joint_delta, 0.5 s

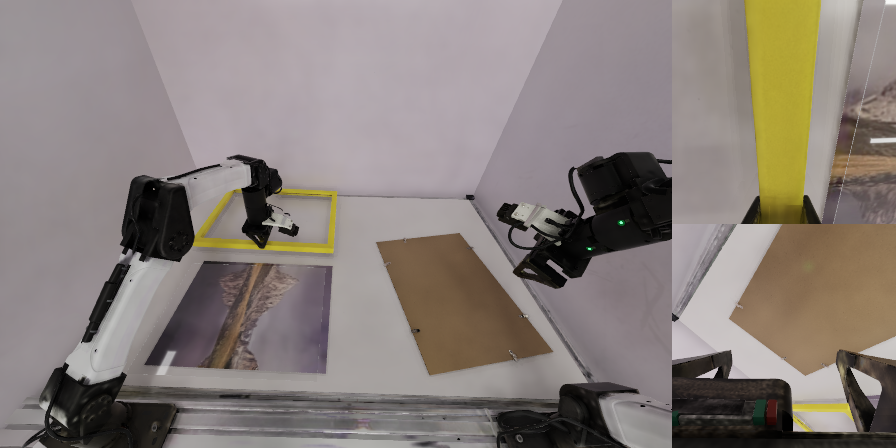R joints 4 60 64 -65 -1 -45, 247 -380 230, 48 5 -88, -67 66 -33, 90. L joints -21 145 132 -81 0 70, 442 230 49, -6 3 -100, -100 2 6, 20. Camera -89 6 590, 76 0 -66, 2 -100 1

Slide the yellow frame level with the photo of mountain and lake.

R500500500500500500501 L469511514519501453480
